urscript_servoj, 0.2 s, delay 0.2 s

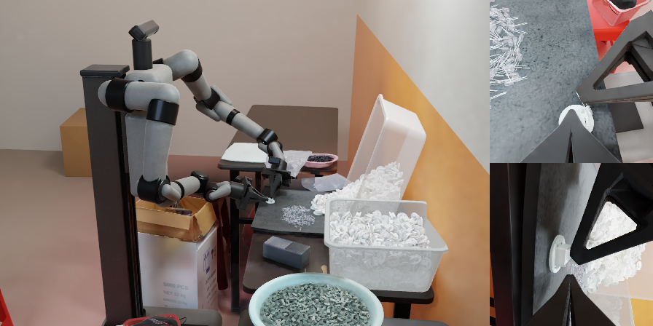R joints 2 23 -72 -104 -76 58 -1, 372 64 33, 92 21 -33, 32 7 94, 0. L joints -19 50 -40 -93 11 -7 -66, 394 90 35, -16 -77 -62, -98 17 5, 0. Camera 471 -1757 830, -9 94 -34, 100 9 0
servoj([0.0427, 0.4078, -1.2602, -1.8127, -1.3288, 1.0040, -0.0129]) # right
rq_move(255) # right
servoj([-0.3390, 0.8715, -0.6900, -1.6289, 0.1961, -0.1236, -1.1504]) # left
rq_move(255) # left

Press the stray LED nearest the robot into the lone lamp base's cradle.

servoj([0.0450, 0.4054, -1.2577, -1.7997, -1.3218, 0.9985, -0.0129]) # right
servoj([-0.3418, 0.8757, -0.6959, -1.6315, 0.1930, -0.1062, -1.1499]) # left
